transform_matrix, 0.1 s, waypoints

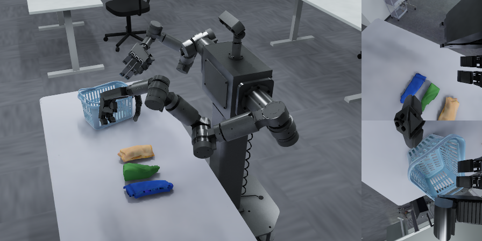R 342 -570 229, 49 -10 -87, -76 -54 -36, 83, tips -60 -46 148, -84 -142 146, -59 -160 143, -6 -90 64. L 517 63 363, -14 37 -92, 86 -41 -29, 90, tips -59 64 140, -78 163 130, -58 193 128, -11 105 33. Base. Camera 742 1409 1276, -27 -78 -56, -94 33 0
right matrix: 0.435 -0.758 0.486 0.342 -0.833 -0.544 -0.104 -0.570 0.343 -0.359 -0.868 0.229; gripper: 0.083; thumb: -0.060 -0.046 0.148; index: -0.084 -0.142 0.146; middle: -0.059 -0.160 0.143; ring: -0.006 -0.090 0.064
left matrix: 0.483 0.865 -0.136 0.517 0.836 -0.409 0.366 0.063 0.261 -0.291 -0.921 0.363; gripper: 0.090; thumb: -0.059 0.064 0.140; index: -0.078 0.163 0.130; middle: -0.058 0.193 0.128; ring: -0.011 0.105 0.033
base: 0.000 0.000 0.000

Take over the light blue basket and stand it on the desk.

done
